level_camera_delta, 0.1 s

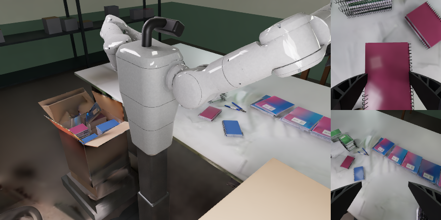R 546 330 874, 16 81 57, 96 0 -28, 89. L 82 687 1306, 25 96 10, 35 1 -94, 82. Camera 779, 0 52 86, 100 0 0

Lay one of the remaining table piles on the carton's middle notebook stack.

R500500500500500500501 L500500501500500499459
